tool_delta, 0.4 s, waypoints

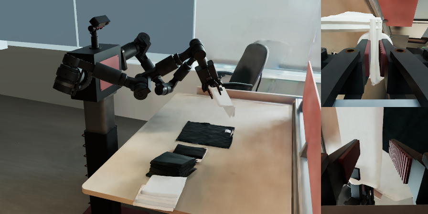R 302 571 1765, 37 83 41, -91 42 -3, 42. L 338 571 1843, 20 36 -91, 8 -93 -35, 9. Camera 868, 0 34 94, 100 0 0

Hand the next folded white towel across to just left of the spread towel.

R500500486500501500518 L500500500500500500491
